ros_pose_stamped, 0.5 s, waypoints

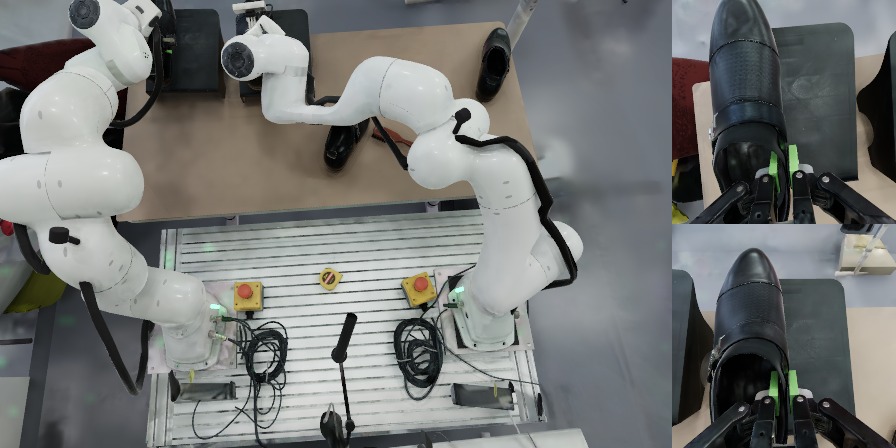R 650 148 169, 68 -6 -73, -1 -100 7, 6. L 678 425 171, 48 -10 -87, -7 -100 7, 6. Camera -182 0 1147, 32 -1 -95, -6 -100 -1
right_pose: {position: {x: 0.6500, y: 0.1479, z: 0.1688}, orientation: {x: 0.931, y: 0.007, z: 0.364, w: 0.033}}
right_gripper: {position: 0.0063}
left_pose: {position: {x: 0.6779, y: 0.4255, z: 0.1713}, orientation: {x: 0.967, y: -0.023, z: 0.249, w: 0.044}}
left_gripper: {position: 0.0064}

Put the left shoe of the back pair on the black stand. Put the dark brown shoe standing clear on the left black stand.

right_pose: {position: {x: 0.6519, y: 0.1480, z: 0.1518}, orientation: {x: 0.931, y: 0.007, z: 0.364, w: 0.033}}
right_gripper: {position: 0.0003}
left_pose: {position: {x: 0.6785, y: 0.4265, z: 0.1544}, orientation: {x: 0.967, y: -0.027, z: 0.248, w: 0.045}}
left_gripper: {position: 0.0001}
